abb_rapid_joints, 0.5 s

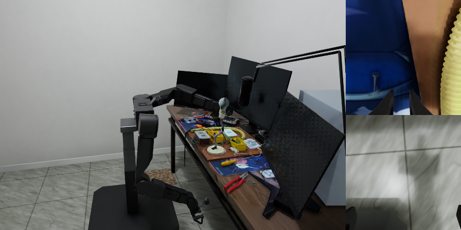R joints 7 11 -3 -72 -10 7 44, 421 -299 -398, 38 1 -92, 0 -100 -1, 99. L joints 94 -28 -105 71 105 33 -66, 707 184 30, 17 -3 -98, -15 -99 0, 15. Torso joints 180. Base. Camera 0 -1617 815, 17 92 -34, 98 -18 0
T_ROB_R: MoveAbsJ [7.2,11.3,-3.4,-72.3,-10.1,6.9,43.6], vmax, fine, tool0;
T_ROB_R: g_MoveTo 98.9;
T_ROB_L: MoveAbsJ [94.0,-27.5,-105.2,70.7,105.3,32.7,-66.4], vmax, fine, tool0;
T_ROB_L: g_MoveTo 15.2;
Set_torso [180.0];
Set_base [0.0,0.0,0.0];

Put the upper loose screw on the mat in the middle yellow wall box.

T_ROB_L: MoveAbsJ [93.4,-27.0,-105.2,69.1,105.2,31.8,-66.2], vmax, fine, tool0;
T_ROB_L: g_MoveTo 14.9;
Set_base [0.0,0.2,0.0];
